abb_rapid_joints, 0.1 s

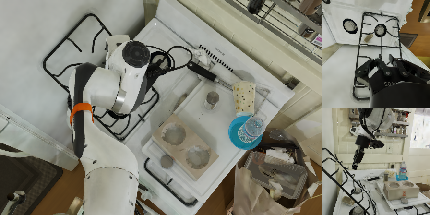R joints 15 0 12 -119 23 125 -68, 487 326 286, -3 33 -94, -99 11 7, 33. Camera 210 -6 1512, 21 11 -97, 47 -89 0
MoveAbsJ [15.1,0.4,12.3,-118.7,22.5,125.0,-68.1], vmax, fine, tool0;
g_MoveTo 33.3;

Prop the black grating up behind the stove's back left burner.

MoveAbsJ [15.3,1.0,12.3,-119.0,22.6,125.9,-68.1], vmax, fine, tool0;
g_MoveTo 32.7;
